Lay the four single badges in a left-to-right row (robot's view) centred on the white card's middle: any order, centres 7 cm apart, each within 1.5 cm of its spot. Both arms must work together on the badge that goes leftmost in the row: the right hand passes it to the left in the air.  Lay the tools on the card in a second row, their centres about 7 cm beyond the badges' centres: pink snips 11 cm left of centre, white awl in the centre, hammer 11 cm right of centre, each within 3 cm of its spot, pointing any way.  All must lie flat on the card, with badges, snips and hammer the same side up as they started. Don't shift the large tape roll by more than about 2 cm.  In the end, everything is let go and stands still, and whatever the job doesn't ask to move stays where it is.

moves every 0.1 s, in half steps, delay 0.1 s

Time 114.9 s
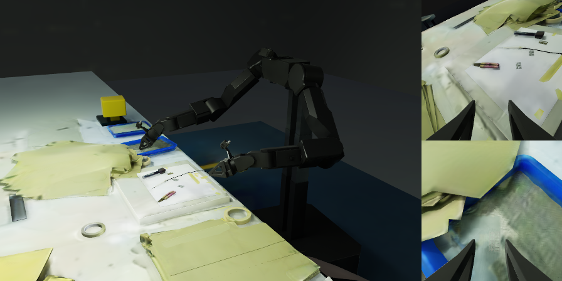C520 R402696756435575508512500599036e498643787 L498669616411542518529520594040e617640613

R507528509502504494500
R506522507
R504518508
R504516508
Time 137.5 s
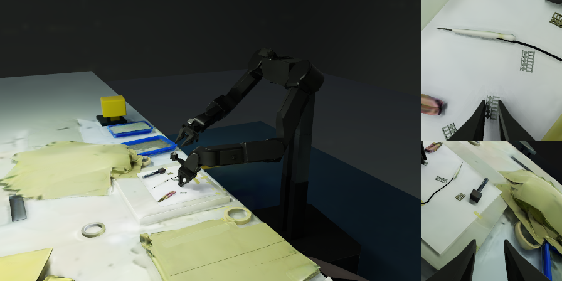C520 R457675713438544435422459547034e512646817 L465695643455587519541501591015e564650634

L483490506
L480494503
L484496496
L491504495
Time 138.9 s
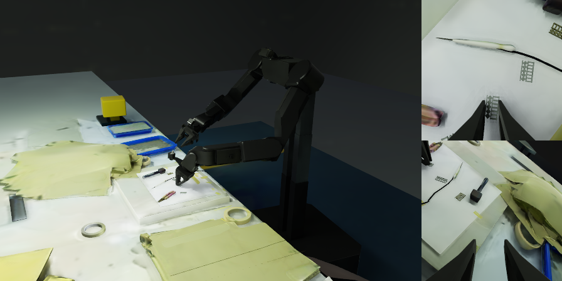C520 R457675713438544435422459547034e512646817 L462695644454587520541500591015e562649635

hold
hold
hold
L500498500500500500520
L500500500500500500520
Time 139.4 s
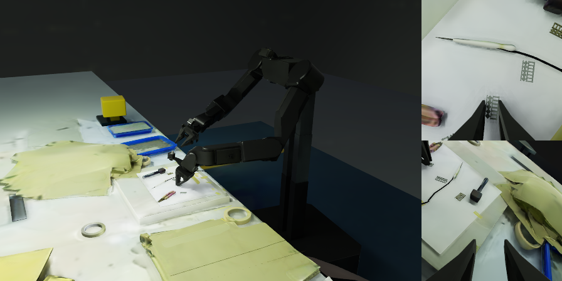C520 R457675713438544435422459547034e512646817 L462695644454587520541500591018e561649635

L500500500500500500513
hold
hold
hold
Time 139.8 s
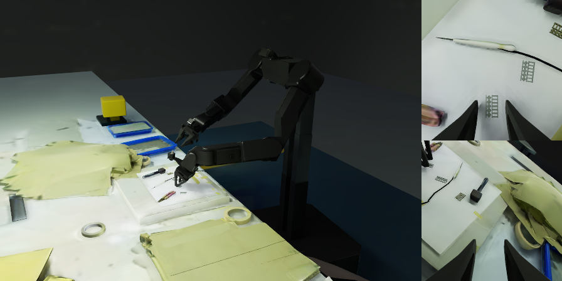C520 R457675713438544435422459547034e512646817 L462695644454587520541500591033e562649635

hold
L510476495
L518454492
L528434483504498508500
L548438462502492507500
L568466449500488506500
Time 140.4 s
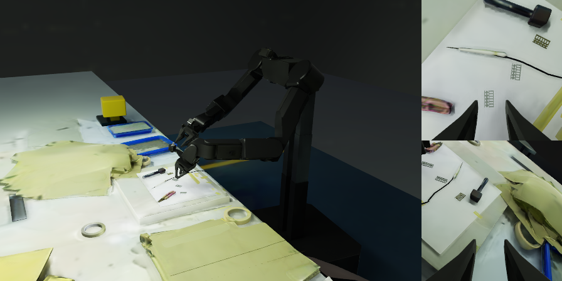C520 R457675713438544435422459547034e512646817 L464685644454586521541500591033e564649634

L573482452502488507500
L568488459502488505500
L568486455501486509500
L569484453503486510500
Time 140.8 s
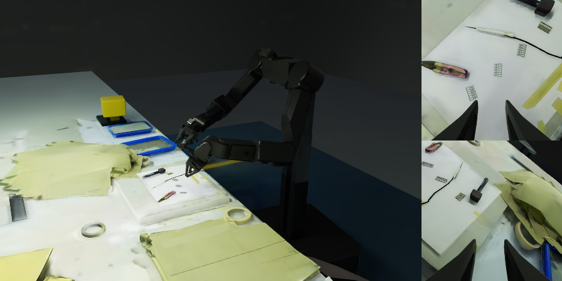C520 R457675713438544435422459547034e512646817 L475680636449584517534501594033e577653630

L575490449502486507500
L552498464500490504500
L547496471500492504500
L546492472502492505500
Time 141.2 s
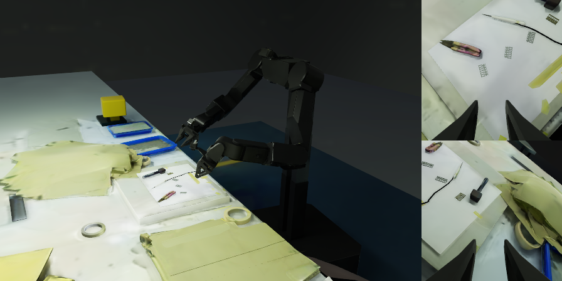C520 R457675713438544435422459547034e512646817 L485677629443581514526502596033e589655628

L552496468500490504500
L546500468499490502500
L537498480501494503500e543492486
L530498483e535490485
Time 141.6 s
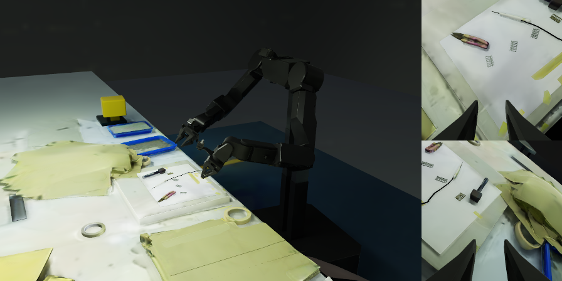C520 R457675713438544435422459547034e512646817 L490675624439579512521502598033e595655627

L533504480
L528508489501496498500
L529506491
L528504487500496500500
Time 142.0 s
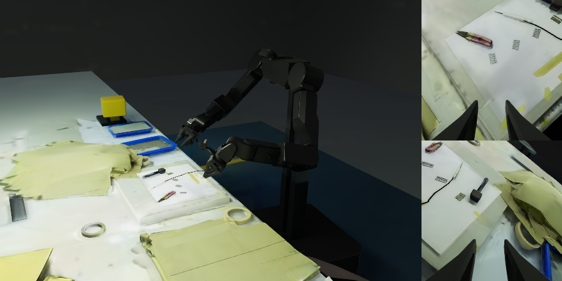C520 R457675713438544435422459547034e512646817 L493674622438578511519502598033e599654626

L527502484499496502500
L526504486
L523506489
L518504492
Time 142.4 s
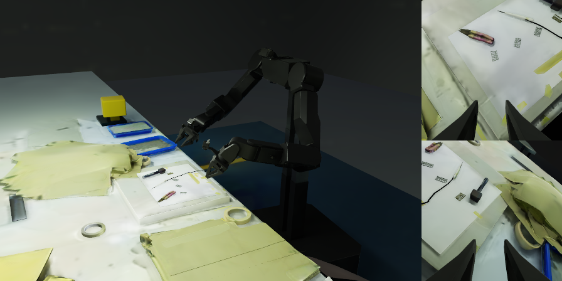C520 R457675713438544435422459547034e512646817 L495674621437577510518502598033e601654626

L516504491
L516504491
L513504494
L504502500
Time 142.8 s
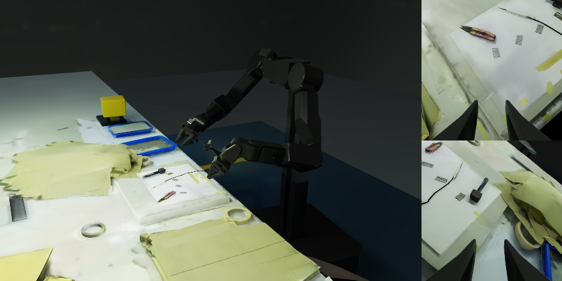C520 R457675713438544435422459547034e512646817 L497675620438578509517502598033e602654625

hold
hold
hold
hold
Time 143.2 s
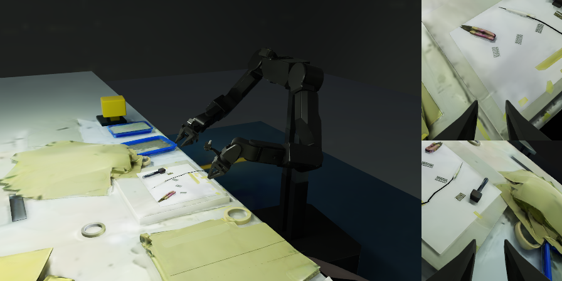C520 R457675713438544435422459547034e512646817 L497675620438578509517502598033e603654625

hold
hold
hold
hold
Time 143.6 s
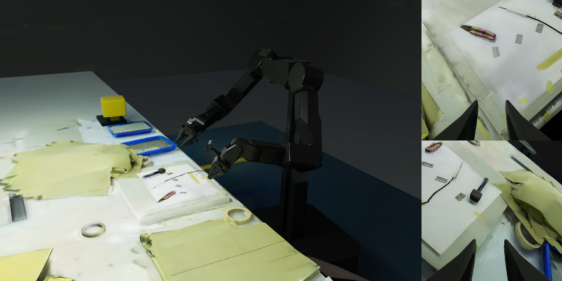C520 R457675713438544435422459547034e512646817 L497675620438578509517502598033e603654625

hold
hold
hold
hold
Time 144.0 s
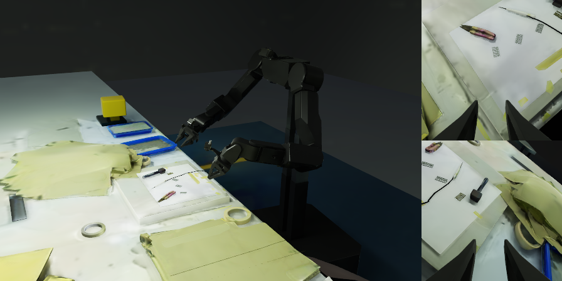C520 R457675713438544435422459547034e512646817 L497675620438578509517502598033e603654625

done
